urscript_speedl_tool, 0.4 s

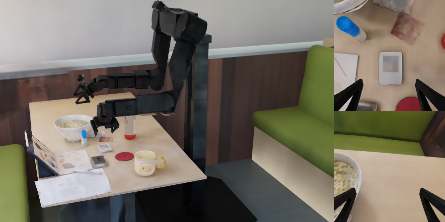R -509 702 2132, -84 52 -18, -30 -16 94, 99. L -314 782 1826, -19 91 38, 90 0 44, 82. Base. Camera 879, 0 34 94, 100 0 0

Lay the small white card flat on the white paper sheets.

speedl(in_tool([0.000, 0.000, 0.000, 0.00, 0.00, 0.00]), a=5) # right
rq_move(2) # right
speedl(in_tool([-0.002, 0.009, 0.069, -0.01, 0.03, -0.01]), a=5) # left
rq_move(46) # left
set_base([0.000, 0.000, 0.000])
